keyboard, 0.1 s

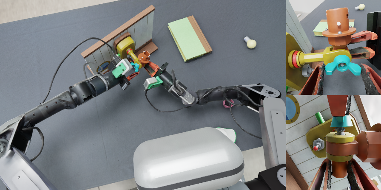R 13 855 373, -76 -9 64, 33 -91 27, 17. L -39 827 336, 70 42 57, 58 14 -81, 43. Camera 1029, 0 96 27, 100 0 0

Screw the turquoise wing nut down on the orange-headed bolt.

R> x17 L> d1 f1 i5 e3 j5 x21
